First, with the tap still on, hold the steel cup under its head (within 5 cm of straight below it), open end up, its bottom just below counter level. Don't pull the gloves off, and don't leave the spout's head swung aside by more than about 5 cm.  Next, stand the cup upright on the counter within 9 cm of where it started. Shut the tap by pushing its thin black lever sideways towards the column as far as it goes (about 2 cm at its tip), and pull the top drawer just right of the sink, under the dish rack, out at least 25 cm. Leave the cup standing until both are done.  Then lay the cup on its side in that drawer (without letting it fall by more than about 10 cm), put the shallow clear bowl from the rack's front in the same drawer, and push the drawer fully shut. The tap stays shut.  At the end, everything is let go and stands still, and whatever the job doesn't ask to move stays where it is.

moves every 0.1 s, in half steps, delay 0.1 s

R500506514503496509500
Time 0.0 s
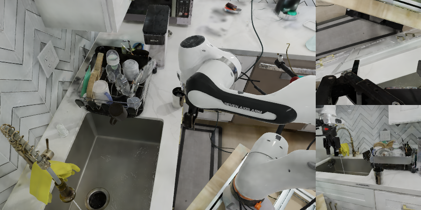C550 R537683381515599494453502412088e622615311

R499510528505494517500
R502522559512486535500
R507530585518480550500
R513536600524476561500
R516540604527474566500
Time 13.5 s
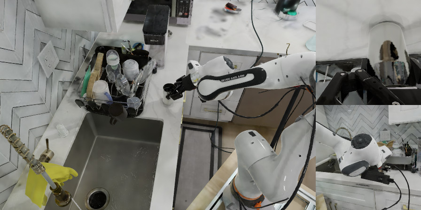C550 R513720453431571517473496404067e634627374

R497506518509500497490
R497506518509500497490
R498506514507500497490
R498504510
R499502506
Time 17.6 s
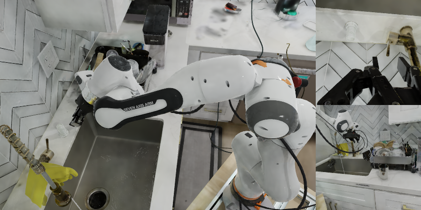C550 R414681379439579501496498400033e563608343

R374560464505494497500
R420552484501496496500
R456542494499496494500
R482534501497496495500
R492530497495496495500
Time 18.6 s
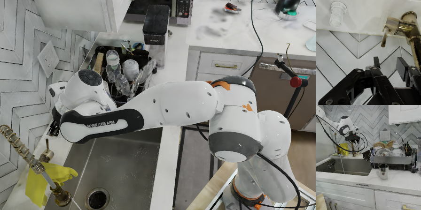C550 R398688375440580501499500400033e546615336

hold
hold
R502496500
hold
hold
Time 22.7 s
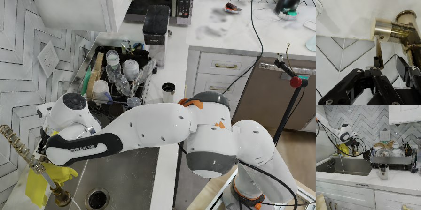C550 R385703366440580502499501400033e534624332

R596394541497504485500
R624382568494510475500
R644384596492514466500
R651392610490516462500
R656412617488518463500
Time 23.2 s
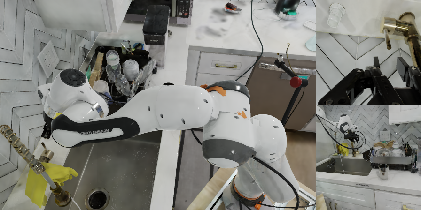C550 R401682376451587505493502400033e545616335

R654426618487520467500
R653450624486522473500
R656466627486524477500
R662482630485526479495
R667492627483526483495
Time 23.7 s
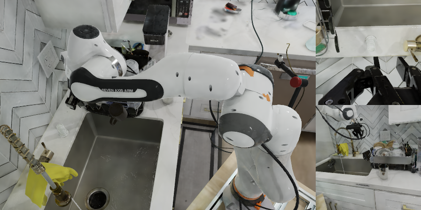C550 R426671400467594506478498402032e557610343

R672496622482526485494
R672498618482526487500
R673502614480528488500
R671506611479528490500
R670516609477530492500
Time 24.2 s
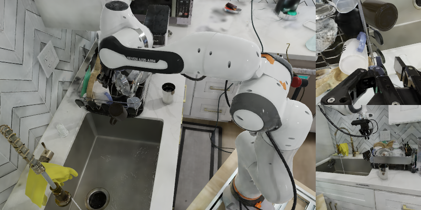C550 R454671424476597503460493409026e566607350

R668526607477532494500
R665540602476534498500
R660550597473536501500
R653564590470538507500
R647574587470540511500
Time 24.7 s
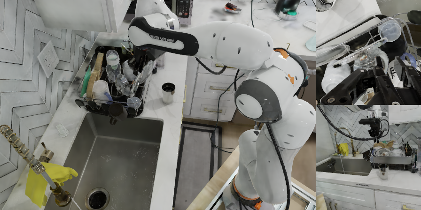C550 R484678447480598497438485423026e572607355

R643586586469540513500
R639594587471542515500
R635602589473542516500
R632604590473544516500
R632606592475544516500
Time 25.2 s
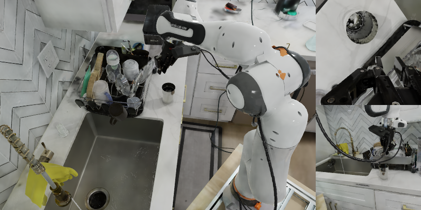C550 R510695463469594488420467449026e569609361

R634606595475544514500
R633604597475542514500
R631602600475542516500
R628600606475542516500
R627600608475542516500
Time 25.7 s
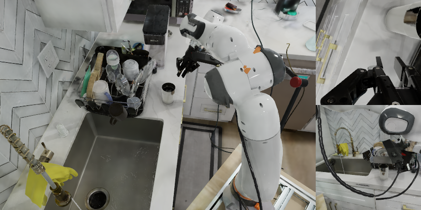C550 R535715479458589484412455483026e561619376

R617606608479540517500
R607610606480536519500
R578620599486528520500
R554628595493520519500
R526632586499512518500
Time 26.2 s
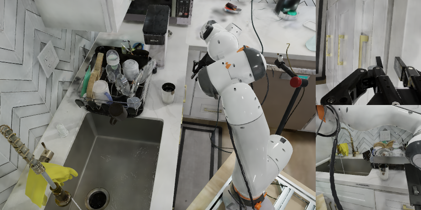C550 R554738496447584486415448510026e561636397

R509632579503506519500
R502610567505502515500
R505588562508502514500
R509546550508500512500
R511514541508500510500
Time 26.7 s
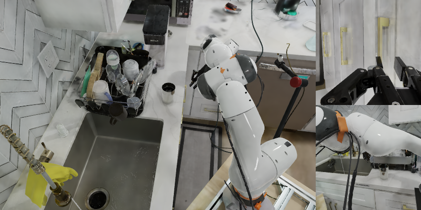C550 R553761503442580485419443513026e564652409

R515492533508502510500
R514484527508502510500
R514484523508502510500
R515486521506502509500
R516490515505502507500
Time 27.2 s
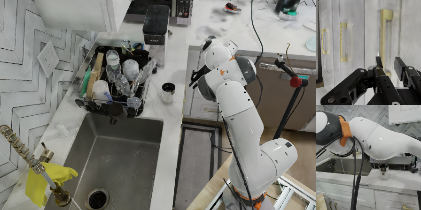C550 R553761506441580487420442512026e565655410

R510494510503500505500
R502496502
R494498497
R493498495
R495498495
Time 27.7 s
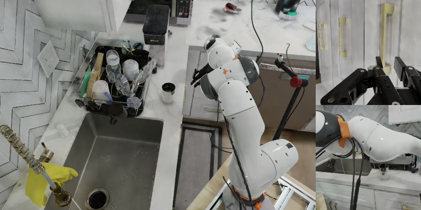C550 R555760508439578489421440511026e567655411

R499498496
R501498496
R501498496
R501500496
R501500496
R503500496
R503500496
R505500497
R505500497
R503500496
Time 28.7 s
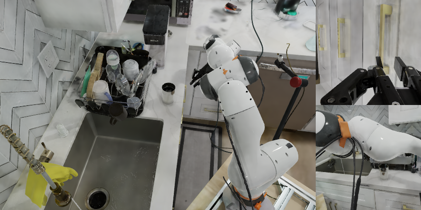C550 R554760508439578489421440511026e567655411

hold
R487516496
R470530495
R456546494
R447562499
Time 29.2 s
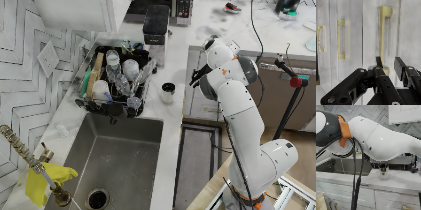C550 R552762506439578487421440510026e566656411

R459566505
R472564509502506500500
R487554514504506501500
R495548519504506501500
R497532520504506501500
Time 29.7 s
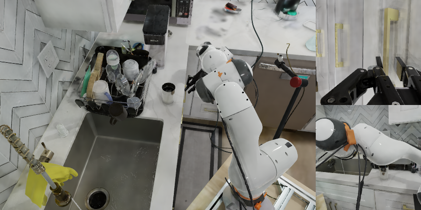C550 R546772504440579486420441511026e563659411

R496520522506504503500
R496512524506504503500
R496508524506502503500
R498508524506502503500
R498508524506502503500
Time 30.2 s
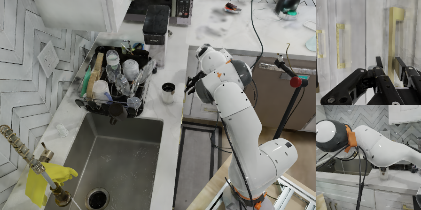C550 R546773504440579487420441512026e563660412

R499510520
R500508514
R501506508
R500502502
hold
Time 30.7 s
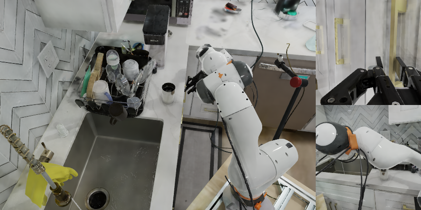C550 R546774507438578489421439511026e564662413

hold
hold
R498500498500500498486
R496500499500500498486
R492502499500500498487
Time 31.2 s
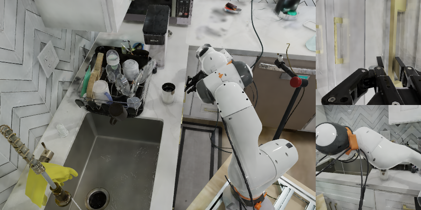C550 R545773507438578489422439510014e564662413

R496508497
R499508496498502498488
R499508494498502498489
R501508494498502498490
R501508494498502498490
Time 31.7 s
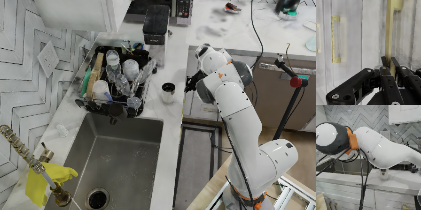C550 R544773508438578489422439510011e565662413

R520504491
R541502489
R576502483497500495490
R614502477495500495490
R647502473495500493490
R670502469494500491490
R680502469494500489490
R678502468494500487490
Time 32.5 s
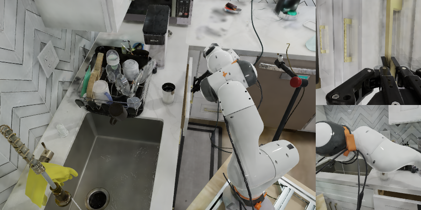C550 R561773505438577488422438511011e571662414

R672502469494500487490
R662502470494498487490
R653500472494498487490
R649500471494496487490
R647500473494496487490
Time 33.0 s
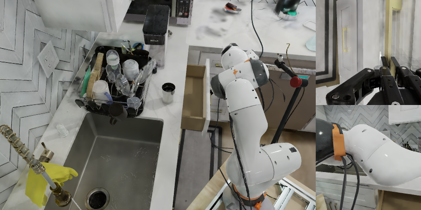C550 R588774501440579487420441512010e582662416

R647500473492494488490
R632500475492494488490
R618500476492494488490
R583500480492494490490
R551500485494494491490
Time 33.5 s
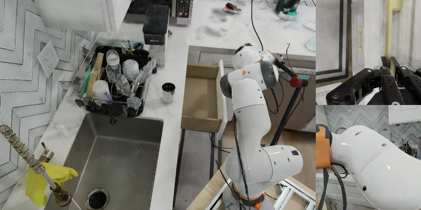C550 R608774499443581487418444512010e590663417

R526500488493494493490
R512500492493494493490
R510500492493494495490
R510500492493496495490
R508500491495498495490
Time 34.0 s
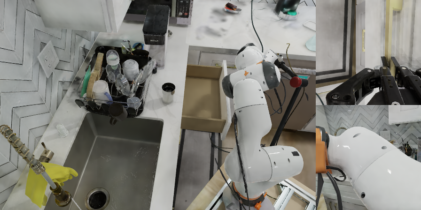C550 R610774498444582485417445511010e592664417

R508500491495500495490
R508500491
R508500491
R508500491
R508500491
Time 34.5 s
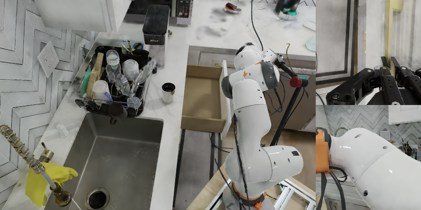C550 R611774498446582483416447511010e591665417

R505500493
R503500492
R501500492
R499500494
R497500493
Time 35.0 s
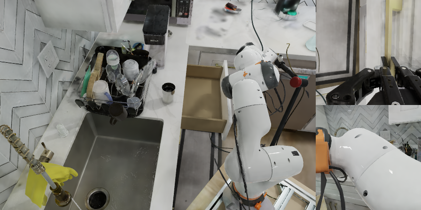C550 R612774498446583484416448512010e591665417

R497500493
R497500493
R497500493
R497500493
R497500493
R497500493
R497500493498500502517
R497500493498500502517
R497498493500500502516
R491496505503500505508
R499478516501500492500
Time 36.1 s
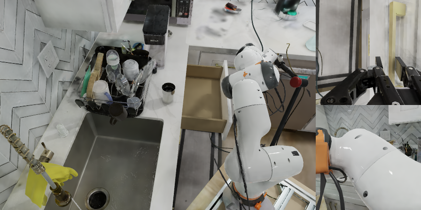C550 R613774496447583481415449513027e591665417

R510462522497498481500
R527440531491498458500
R538422537486496439500
R538404547494488428500
R529396556503478427500
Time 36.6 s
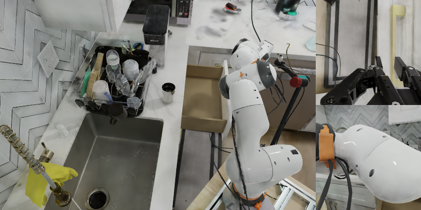C550 R620766498471592473405473513027e585663417

R501398561520462445505
R479402559535448463505
R459408548542436483508
R446408529541428495505
R420412506539424507513
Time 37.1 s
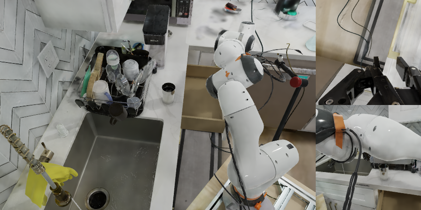C550 R618748510505599486402502480036e571653411

R398416490538420517509
R369426469532416526519
R347432455529414533512
R332436448526412537522
R327434445525412541514
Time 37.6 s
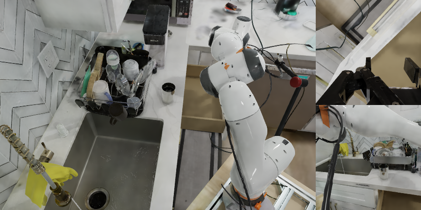C550 R599735509496600504424500435058e565635398

R326430437527414543522
R327426431526416547515
R330422417527420552514
R330420405525424555506
R339418386520432558507
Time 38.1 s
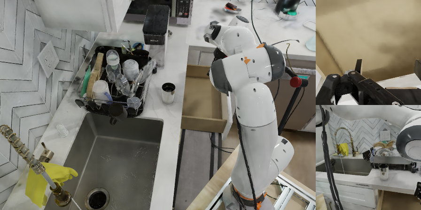C550 R569725498468595505468494405087e570620384

R350418374516438562500
R363418364513444563500
R374418360511450563500
R383420360510454561500
R384422362510456561500
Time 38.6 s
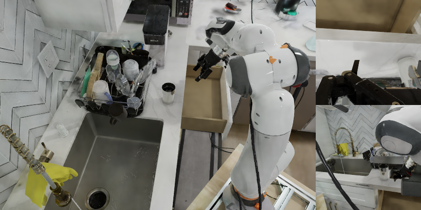C550 R544714474439578489507491401089e577612373

R402434387509466550500
R422444411509474542500
R450460447509486530500
R470470472509494520500
R484478489508498514500
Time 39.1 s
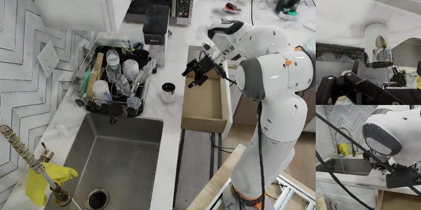C550 R532707458427565478525495403089e581608367

R487480496508500512500
R486482498508500512500
R486482500506502511500
R490484498505502509500
R496490499505502505500
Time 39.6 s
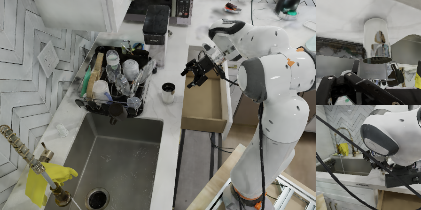C550 R531705458425562479526498403089e582608365

R498494500
hold
R499504504
R499506506
R499506506
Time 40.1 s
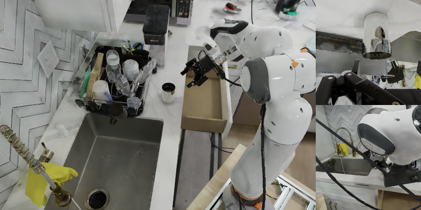C550 R530704457424561480525500403089e583607364

R499504504
R499504504
hold
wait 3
R488514500497500506500
R476524498496500510500
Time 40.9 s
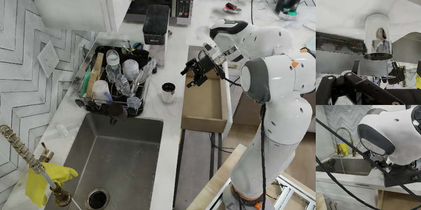C550 R530704458423561481525500403089e582608365

R458544495493498517500
R445560490492496523500
R437566489492494525500
R437568489491494527500
R441556490492494521500
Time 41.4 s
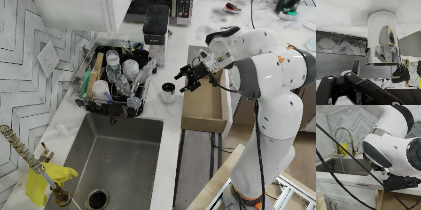C550 R520714456416550479524500403089e578611371

R449544491493496515500
R455528492496496510500
R461514493499496506500
R474502497
R486498502
